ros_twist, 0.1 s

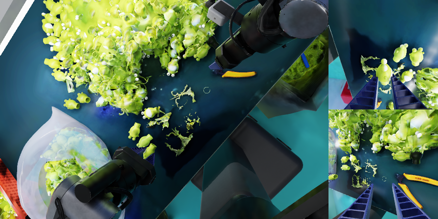R 248 -300 120, 30 50 -81, -5 -84 -54, 40. L 232 18 91, -7 -17 -98, 99 13 -10, 24. Camera 211 -233 763, 10 18 -98, -76 -62 -19

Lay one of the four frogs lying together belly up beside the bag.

right_twist: {linear: {x: -0.016, y: 0.276, z: 0.035}, angular: {x: 0.98, y: 0.25, z: -0.61}}
right_gripper: {position: 0.040}
left_twist: {linear: {x: 0.087, y: -0.084, z: 0.099}, angular: {x: -0.96, y: -0.04, z: -1.41}}
left_gripper: {position: 0.014}
